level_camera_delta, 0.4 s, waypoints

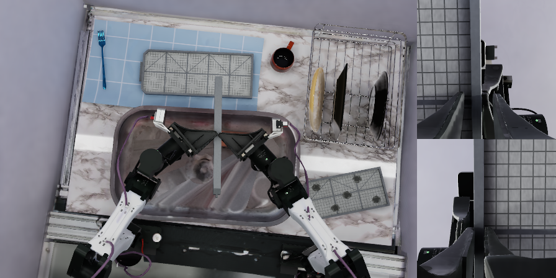R 43 1195 179, -66 1 75, 1 100 -1, 7. L 3 1194 183, 75 1 66, 0 -100 1, 22. Camera 1505, 0 99 14, 100 0 0

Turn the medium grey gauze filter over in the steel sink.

R494514475519475474493 L399525492490510530501
